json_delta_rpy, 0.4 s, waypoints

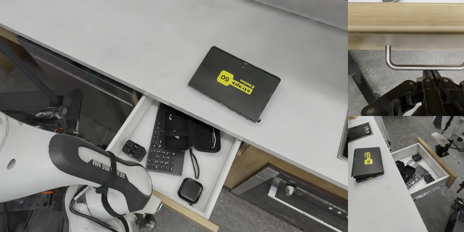R 456 -187 -120, 19 28 -94, 85 -52 1, 0. Camera 557 -244 658, 2 44 -90, 100 -6 -1

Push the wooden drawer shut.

{"arm": {"position": {"x": 42.2, "y": 73.3, "z": 2.6}, "rotation": {"roll": 0.6, "pitch": 0.5, "yaw": -0.6}}}
